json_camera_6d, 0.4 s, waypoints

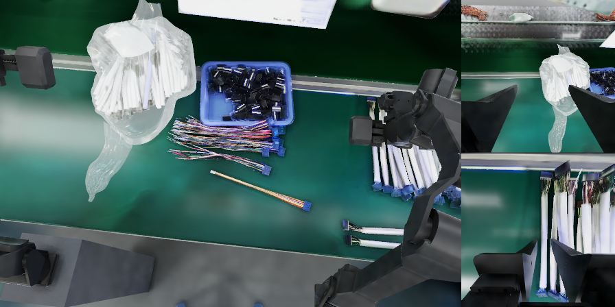R 355 -36 763, 2 9 100, 100 8 -3, 23. L -368 -173 568, 10 -45 89, 99 11 -6, 86. Camera 738, 0 -36 -93
{"right": {"position": [0.355, -0.036, 0.763], "rotation": [0.078, -0.993, 0.089, 0.997, 0.076, -0.026], "gripper": 0.023}, "left": {"position": [-0.368, -0.173, 0.568], "rotation": [0.068, -0.887, -0.458, 0.993, 0.105, -0.058], "gripper": 0.086}}

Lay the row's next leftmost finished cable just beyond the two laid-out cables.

{"right": {"position": [0.353, -0.025, 0.783], "rotation": [0.093, -0.982, 0.164, 0.995, 0.089, -0.033], "gripper": 0.023}, "left": {"position": [-0.368, -0.173, 0.568], "rotation": [0.067, -0.886, -0.458, 0.993, 0.105, -0.058], "gripper": 0.086}}
